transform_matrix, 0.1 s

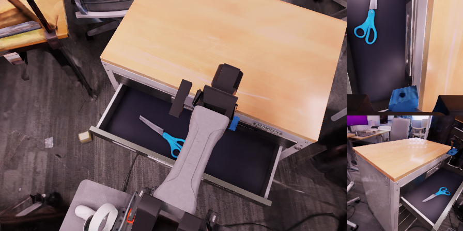R 436 -19 48, 29 3 -96, 95 7 29, 30. Camera 148 1 763, 31 16 -94, 45 -89 0
matrix: -0.078 0.954 0.290 0.436 0.997 0.074 0.027 -0.019 0.005 0.291 -0.957 0.048; gripper: 0.030

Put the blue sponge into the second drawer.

matrix: -0.067 0.915 0.398 0.426 0.998 0.062 0.027 -0.023 0.000 0.399 -0.917 0.010; gripper: 0.025
